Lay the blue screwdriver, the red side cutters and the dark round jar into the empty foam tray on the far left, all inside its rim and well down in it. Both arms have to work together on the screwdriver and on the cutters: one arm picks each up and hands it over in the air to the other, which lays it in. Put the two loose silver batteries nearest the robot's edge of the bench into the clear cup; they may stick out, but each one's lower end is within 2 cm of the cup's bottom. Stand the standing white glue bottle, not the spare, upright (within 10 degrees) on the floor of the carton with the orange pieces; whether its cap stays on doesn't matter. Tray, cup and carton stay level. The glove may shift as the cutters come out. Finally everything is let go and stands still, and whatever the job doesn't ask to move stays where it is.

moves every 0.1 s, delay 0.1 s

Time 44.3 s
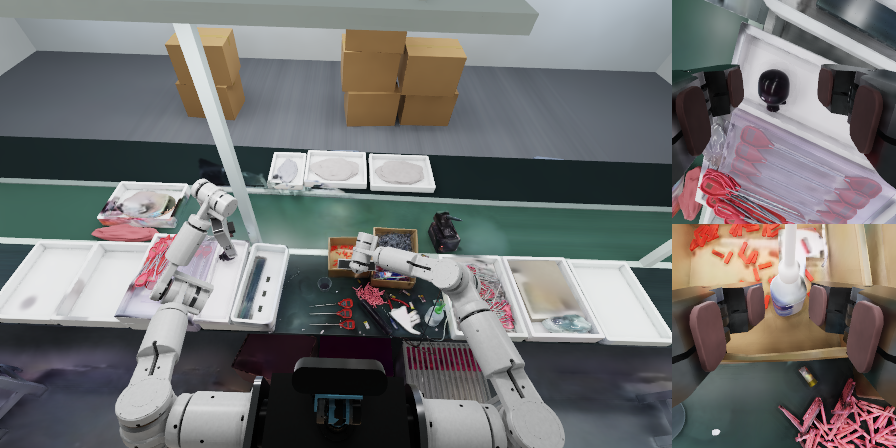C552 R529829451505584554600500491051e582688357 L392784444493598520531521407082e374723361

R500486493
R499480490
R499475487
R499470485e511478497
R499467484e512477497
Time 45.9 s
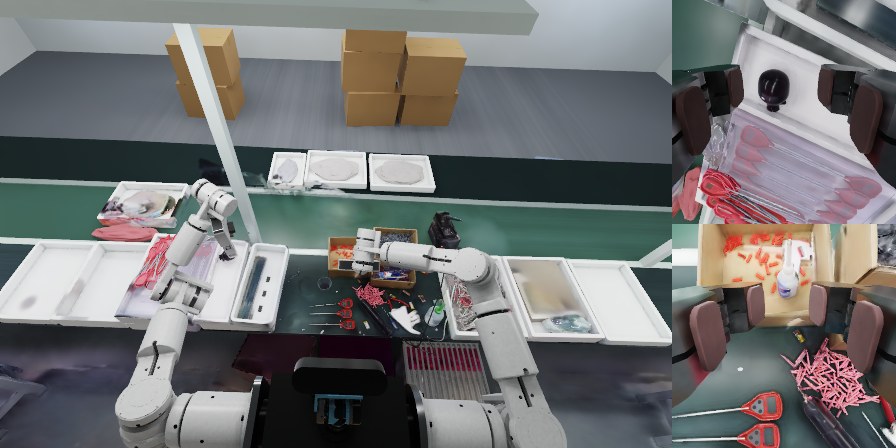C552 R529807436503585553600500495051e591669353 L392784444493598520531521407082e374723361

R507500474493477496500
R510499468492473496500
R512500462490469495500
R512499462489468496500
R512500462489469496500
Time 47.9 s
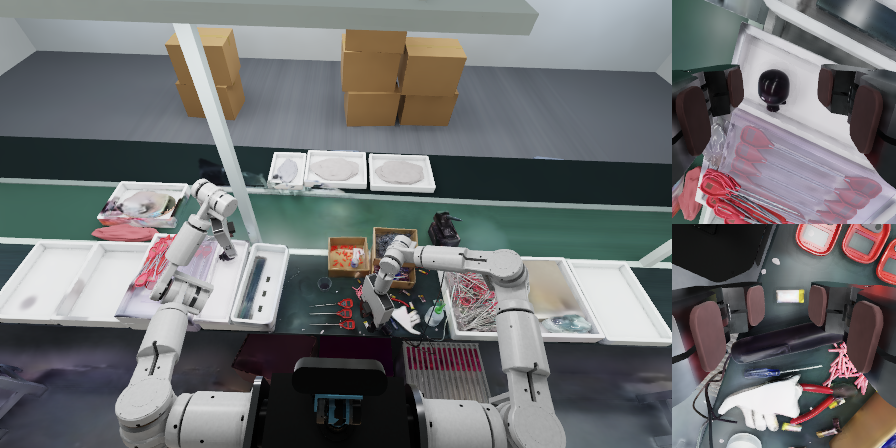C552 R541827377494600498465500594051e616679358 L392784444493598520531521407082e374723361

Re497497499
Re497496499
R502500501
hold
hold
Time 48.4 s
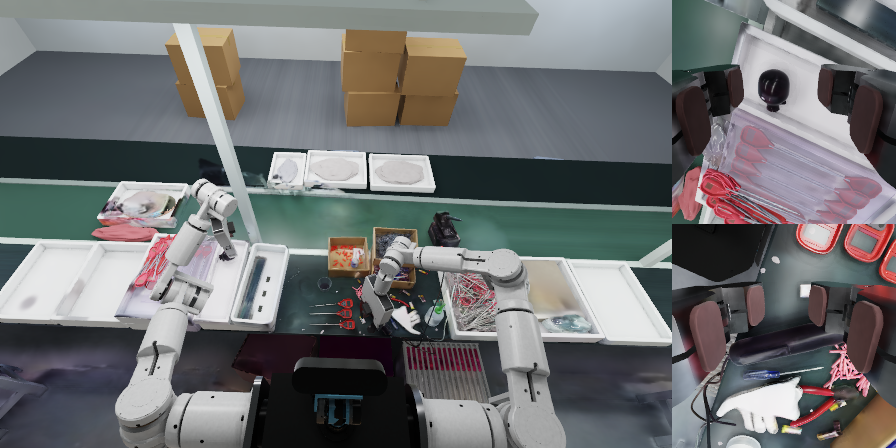C552 R541828377494600498465500594051e615679358 L392784444493598520531521407082e374723361

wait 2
R498501503
R495502505
R490503509500498500500
R487504512500497500500
R488506510
R490508508500498500500
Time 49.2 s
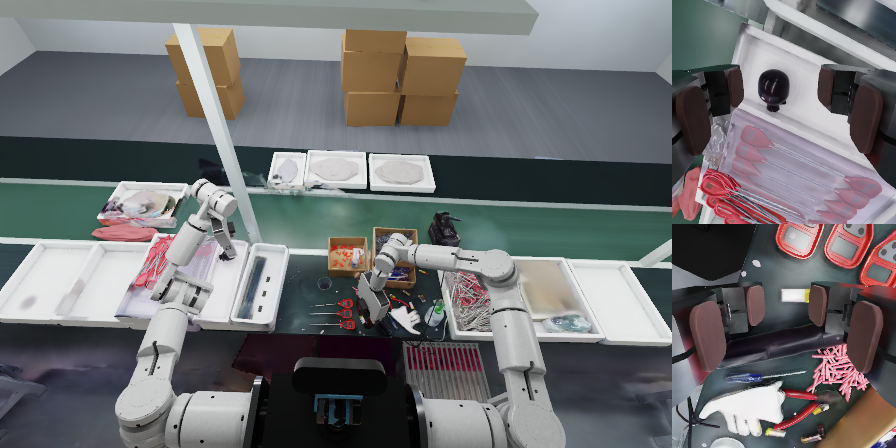C552 R537830382495600499462499593051e611682359 L392784444493598520531521407082e374723361

R494509504e489503501
R498510501e492501500
R501508501
R500505500
R500503500
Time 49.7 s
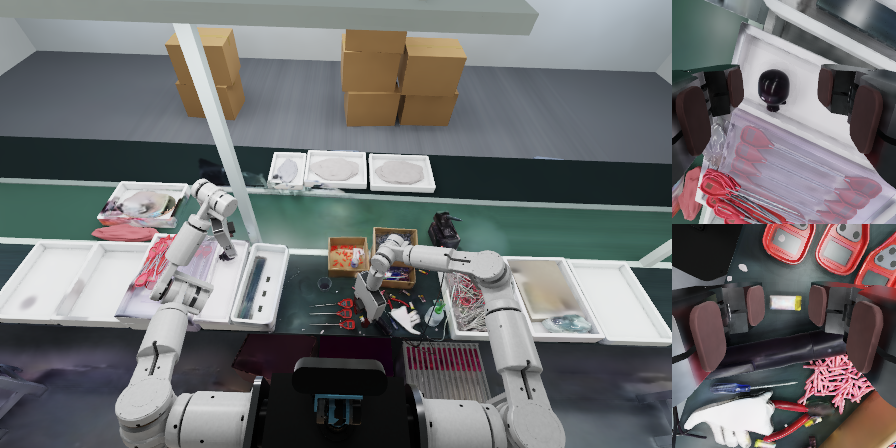C552 R535834384495600498461500592051e608684360 L392784444493598520531521407082e374723361

R500502500
R500502500
R500502500
R500502500
R500502500
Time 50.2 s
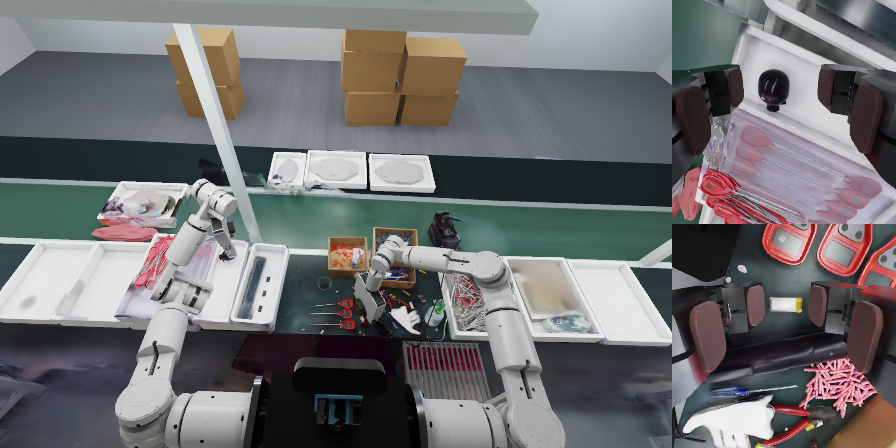C552 R535835384494600498461500592051e607685360 L392784444493598520531521407082e374723361

hold
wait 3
R500501500
R500502500
R500503500
R500503500
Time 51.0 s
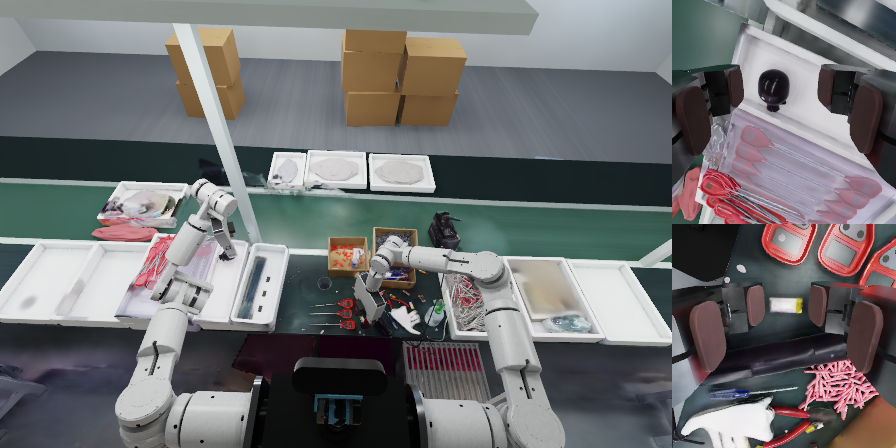C552 R535836384494600498461500592051e607685360 L392784444493598520531521407082e374723361

R500502500
R500502500
R500502500
R500502500
R500502500
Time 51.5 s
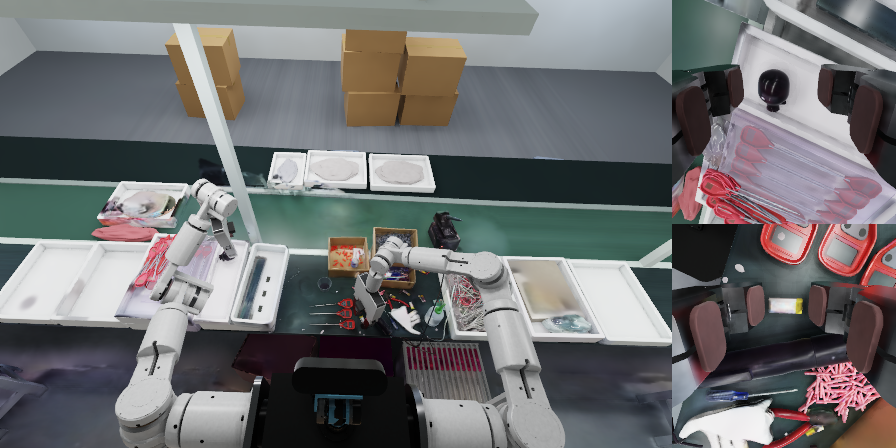C552 R535837384494600498461500592051e607686360 L392784444493598520531521407082e374723361

R500503499
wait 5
R500501500
hold
hold
hold
hold
R500501500
R500502500
hold
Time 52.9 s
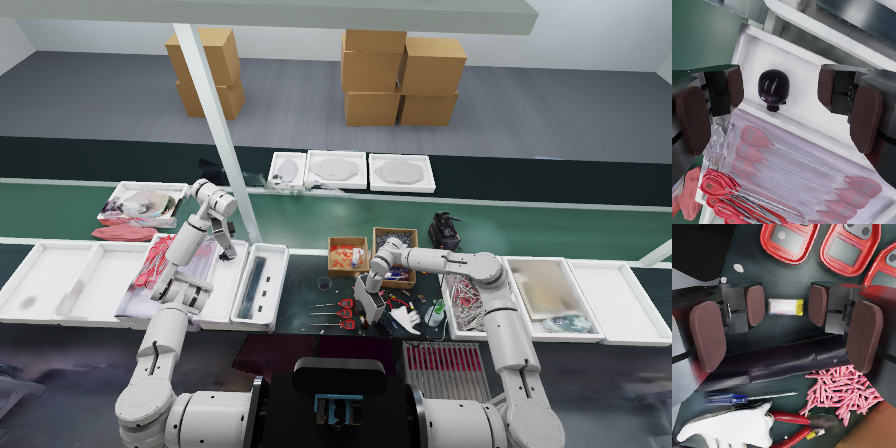C552 R535838384494600498461500592051e607687360 L392784444493598520531521407082e374723361

hold
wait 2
R500501500500500500493
R501501500500500500493
R500501500500500500493
R500501500500500500494
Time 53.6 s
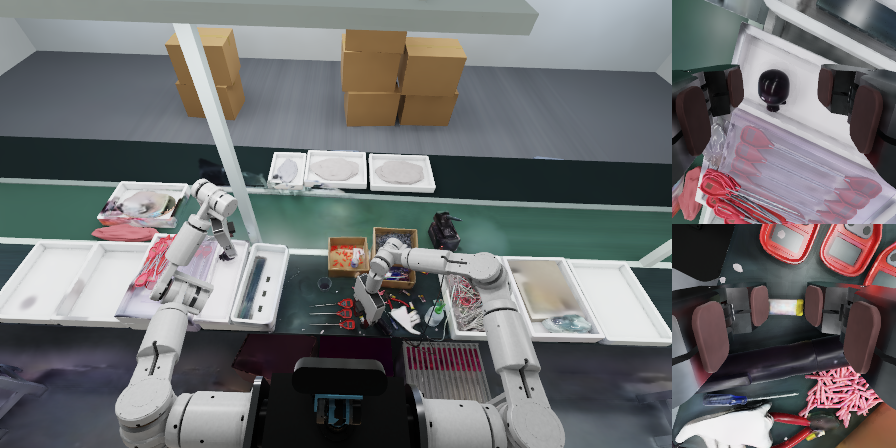C552 R535838384494600498461500592041e607687360 L392784444493598520531521407082e374723361

hold
R500500500
R500499501
R500498500
R500494500
R500490500
R499488500
R500488501
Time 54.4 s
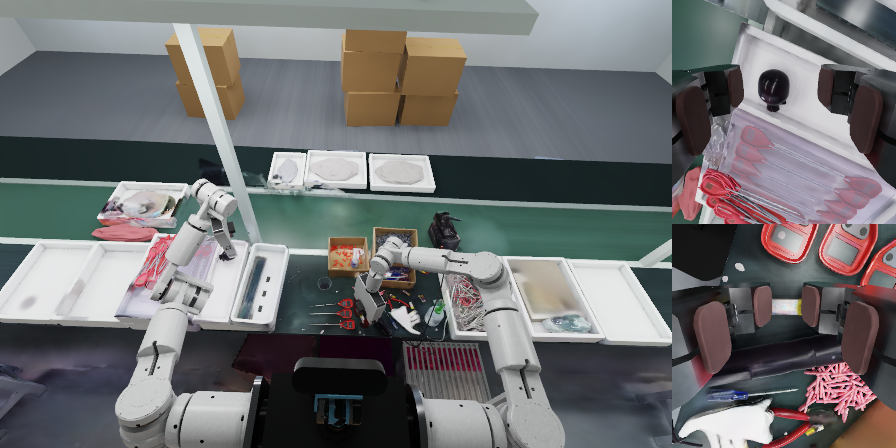C552 R535836384495600498461500592037e607686360 L392784444493598520531521407082e374723361

R500491501
R500494500
R500498500
hold
hold
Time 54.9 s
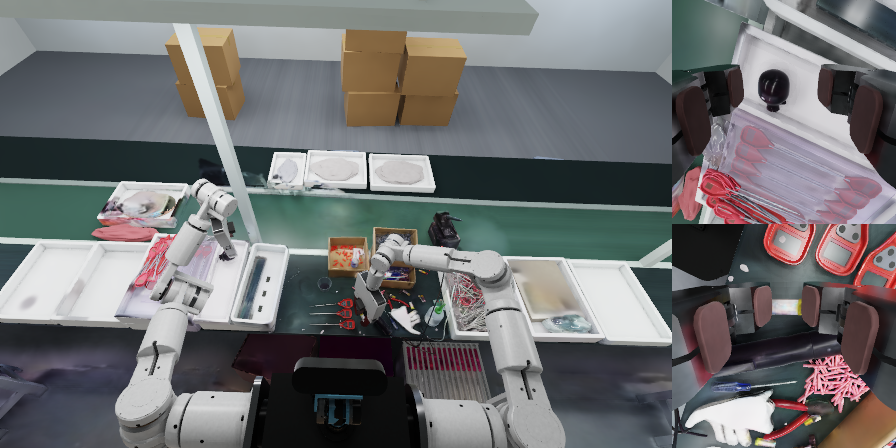C552 R535833384495600498461500592037e608683359 L392784444493598520531521407082e374723361

hold
R497498501500502500500
R496496503500503501500
R492493507500506502500
R488490511499509503500
R485490514499511504500
R482490516499513504500
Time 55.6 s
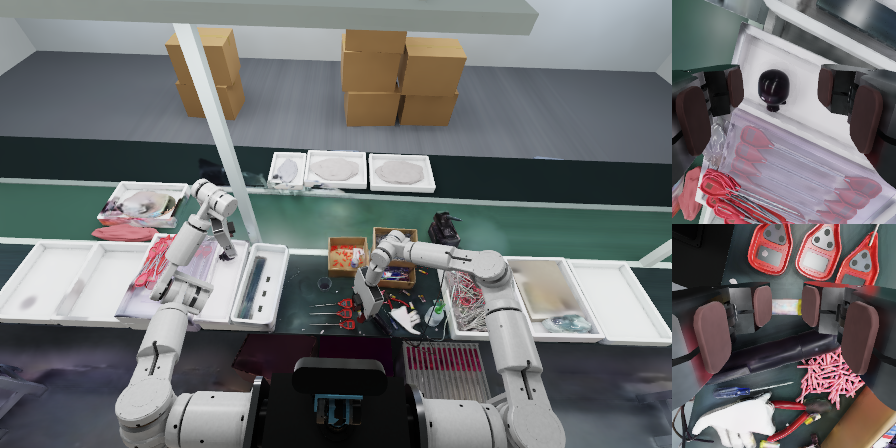C552 R531829387491600498471499596037e608683359 L392784444493598520531521407082e374723361

R481492517500513505500
R479494518500513506500
R480495519500513505500e495498499
R480496519500513505500e494497499
R481496519501513505500
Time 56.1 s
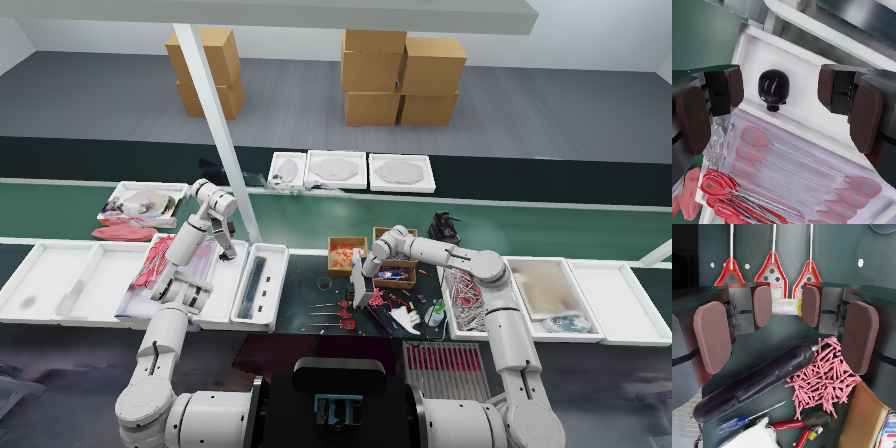C552 R519825398480598502499498600037e606683359 L392784444493598520531521407082e374723361

R480496519501514506500
R480496518500513506500
R480496518500513505500
R481497519500514505500
R479496518500513506500
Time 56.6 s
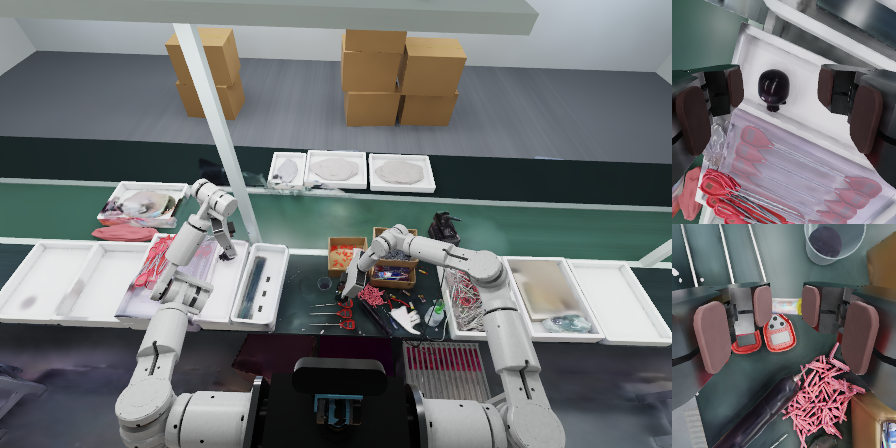C552 R509822408472595509523498597037e605684359 L392784444493598520531521407082e374723361

R480497518501512505500
R480499517501511504500
R480500516501510504500
R480502516501509503500
R482503514501507502500
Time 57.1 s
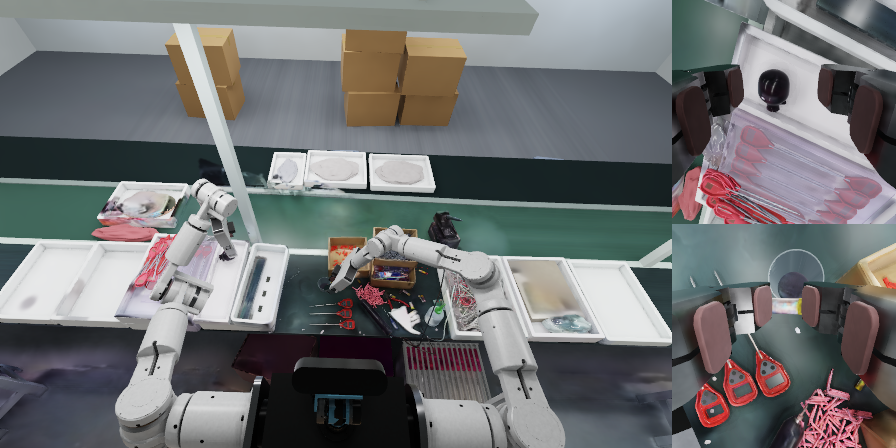C552 R498821418466592518545499589037e600685360 L392784444493598520531521407082e374723361

R483502512501506502500
R489502508501504502500
R493501505500502501500
R497501502
hold
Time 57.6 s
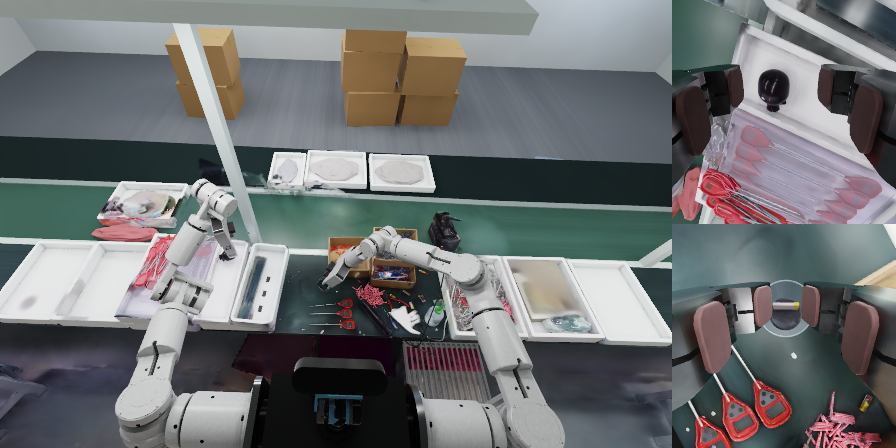C552 R492822424465591522552500585037e594688359 L392784444493598520531521407082e374723361

hold
hold
hold
R507497497500500499500
R514495494499501498500
R527489488497501495500
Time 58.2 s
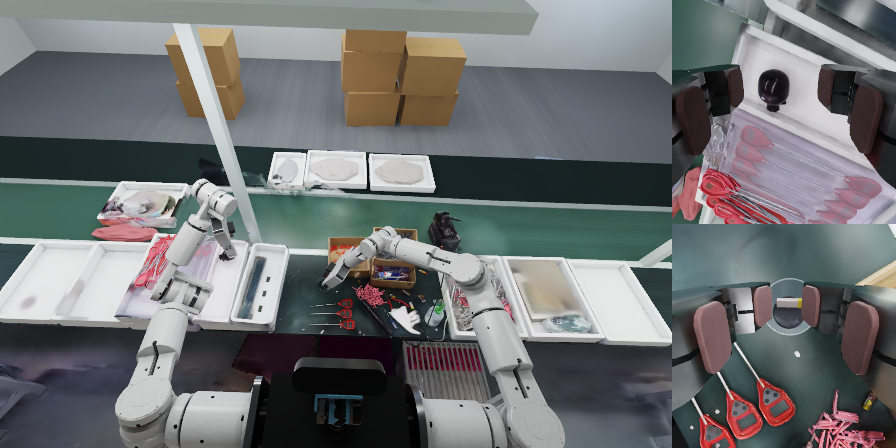C552 R493822422466592521552500585037e595686359 L392784444493598520531521407082e374723361

R537485482496501493500
R546483480496502492500
R552482479496502492500 Le506505501
R556487481496501493500 Le507506501
R557493481496501493500
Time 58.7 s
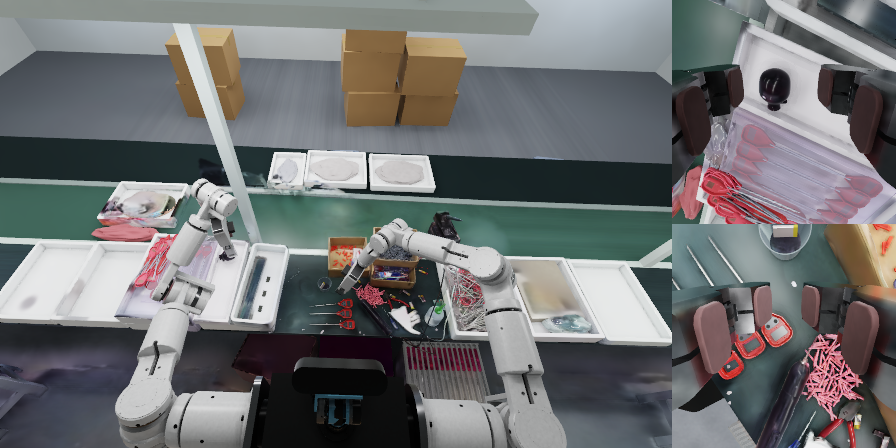C552 R516815411479597514554500584037e603673356 L392783444493598520531522407082e375724361

R559497483496501493500
R558500482496500494500
R559501481496500494500
R560501482497501494500
R558502482497501494500
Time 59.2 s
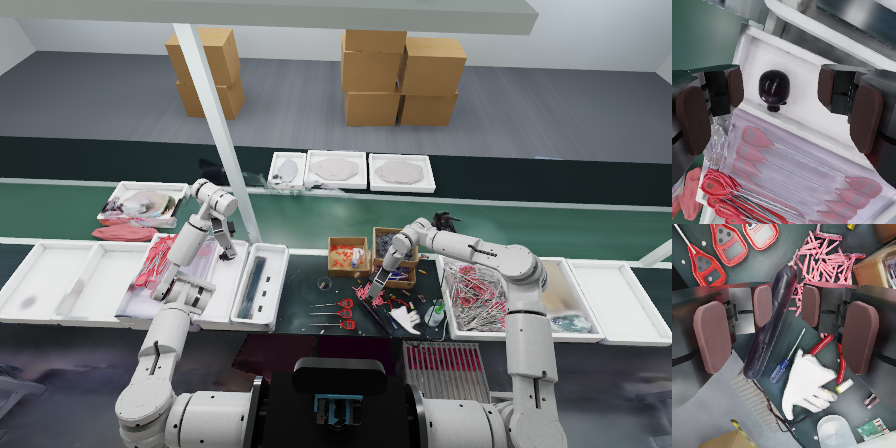C552 R551814398492600505555500584037e619666352 L392783444493598520531522407082e376724361

R558504482496500494500 Le507505501
R553512484497500496500e530503495 Le507505501
R549520486498501497500
R539528487 L505500497499496498492
R531533490 L512500493498492497492
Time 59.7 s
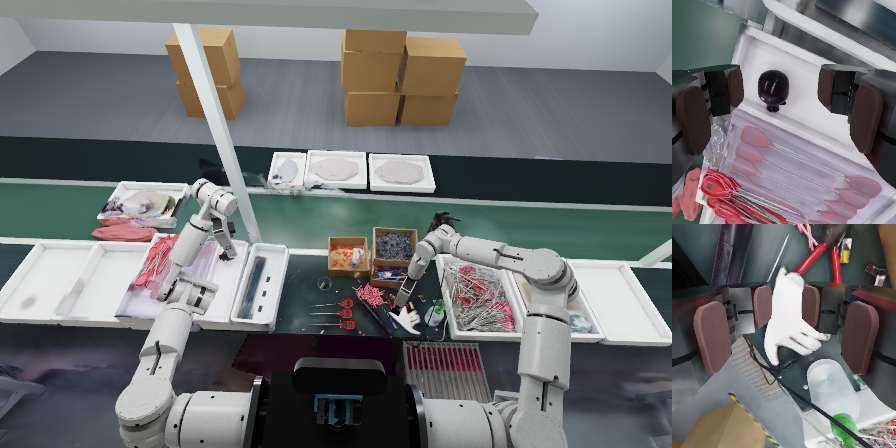C552 R577822389499600501555500583037e632666349 L392784443494598519534520408073e379725362

R520531493 L527501485496485495491
R512528495 L539502479495478492493
R505522497 L547501475494474490493
R502517499 L552502472493471490493
R500512499 L554502471493471489492
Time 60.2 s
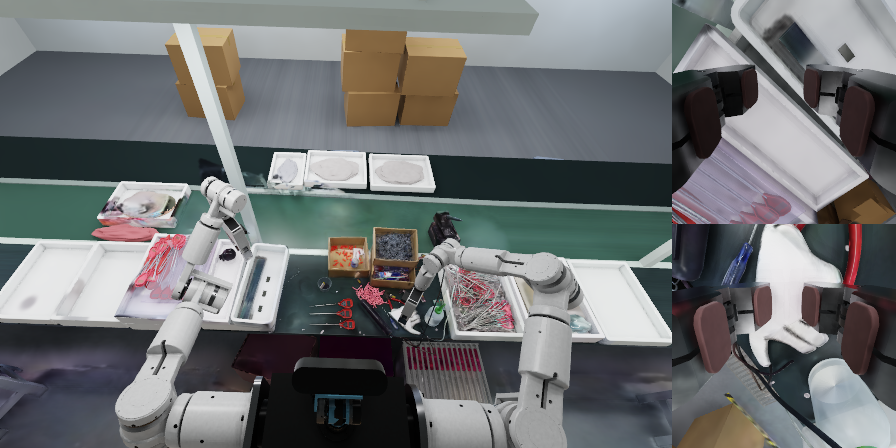C552 R583835387499600500555500583037e635671350 L410784433501600509568506427055e390727363

R500508500 L554503470492471489492
R501505500 L554503470492471489492
R501503499 L554503470493471489493
R503502498 L557504472493474487500
R505502497 L558506475494477486500
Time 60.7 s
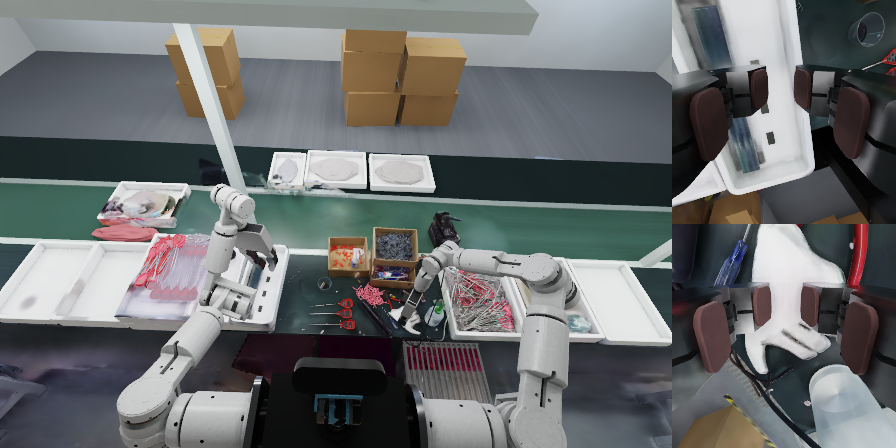C552 R583838387499600500556500583037e635673351 L438785417519598501596482477037e408737361

R508502495 L562509481496485484500e521530484
R510502494 L565511487497491482500e510532483
R509501495 L563513491498495481500
R508501495 L566513493500497480500
R500500500500500500500 L500500500500500500500
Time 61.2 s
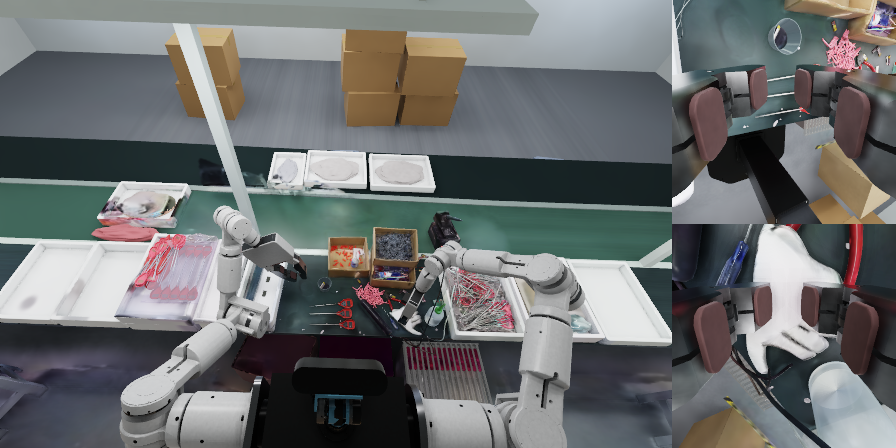C552 R584837386498600502556500583037e637672350 L472789409549587502587451499037e419751353

R500500500500500500500 L500500500500500500500
R499505498 L517499503501498494500
R497502501 L508504496
L499502500
L499502500
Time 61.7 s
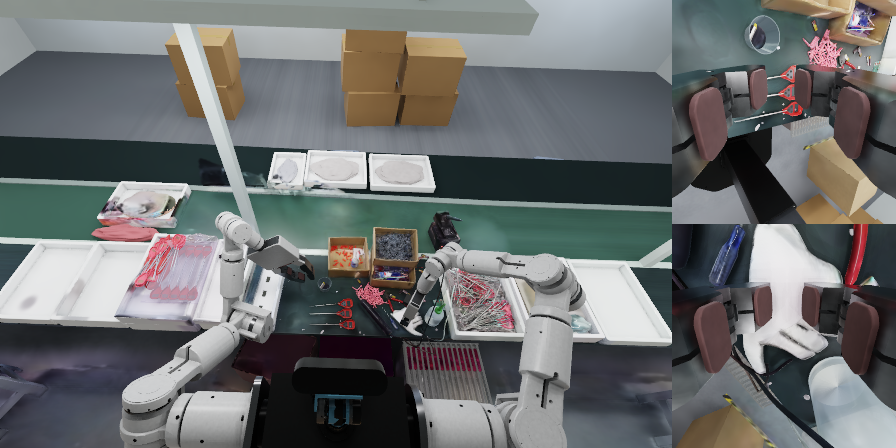C552 R586838386499600501556500583037e637672350 L477789409553585502585447499037e422755350

L499502499
hold
hold
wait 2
L506501500500500498500
L513503499500500496500
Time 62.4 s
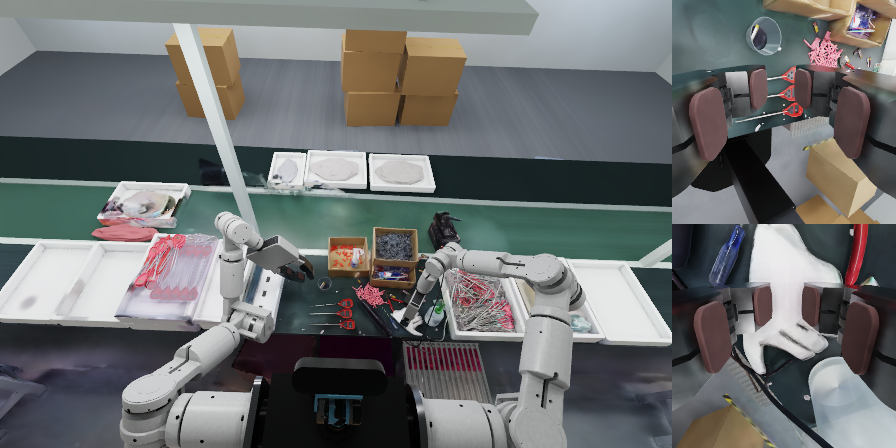C552 R586838386499600501556500583037e637672350 L477789409554584503584446500037e422756349

R500501499 L526506497500499492500e491519489
R501501499499500499500 L537509496500498489500e488527484
R503501497 L544516495500498487500
R503501496 L553517495500497484500
R504500496 L556519494500496483500e501539460
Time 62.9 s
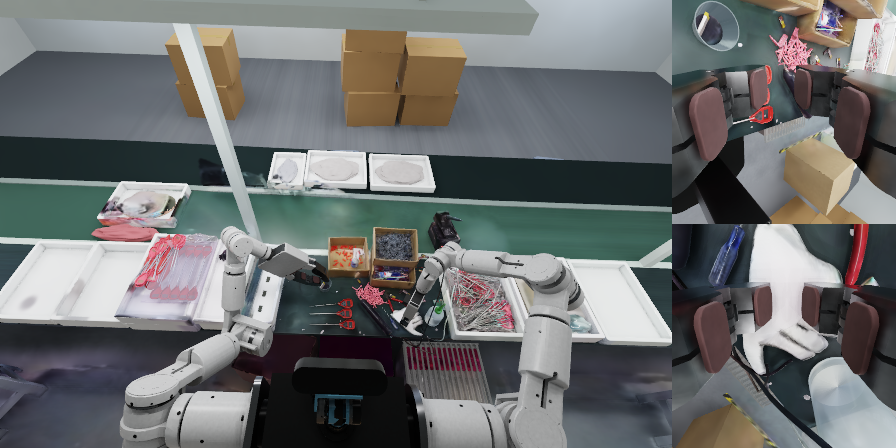C552 R586838386499600501556500583037e636672350 L496794408569572505572431502037e421767340

R504500495 L555521494500495484500e495540456
R503496497 L552527494501494485500
R502492498 L553527495502493485500
R500485500500501499500 L547523495500493486500e502526452
R498479503500503499500 L541520494500495488500e492521462
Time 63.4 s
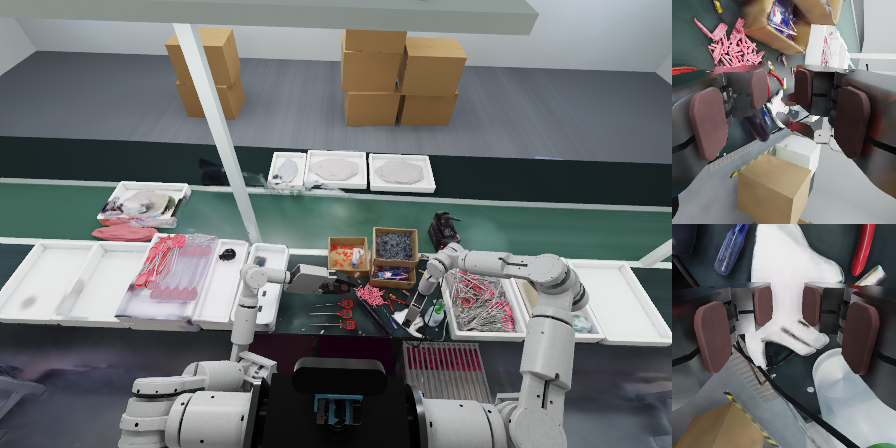C552 R587836383500600500556500583037e637671349 L525804406587547515547412506037e426785316

R492481507498509499500 L525517496501497492500
R488485511497515498500 L516512496500498495500
R484493516496520496500 L508505498e483506496
R480499517494524496500 L502501499e472505504
R477501518494525496500 L498504499
